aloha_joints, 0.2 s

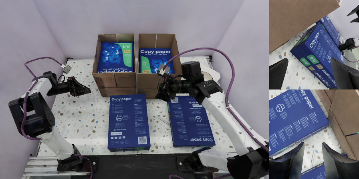R joints 19 75 71 -40 -39 -27, 285 -103 241, 32 78 -55, 91 -42 -7, 38. L joints 22 107 77 -61 80 43, 351 267 175, 36 -92 -17, -58 -36 73, 87. Camera -80 -1 851, 54 1 -84, 0 -100 -2
[0.384, 1.871, 1.343, -1.059, 1.401, 0.754, 1.00, 0.325, 1.309, 1.233, -0.698, -0.683, -0.473, 0.44]

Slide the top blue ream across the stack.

[0.393, 1.818, 1.160, -0.837, 1.410, 0.483, 1.00, 0.396, 1.271, 1.106, -0.617, -0.546, -0.218, 0.35]
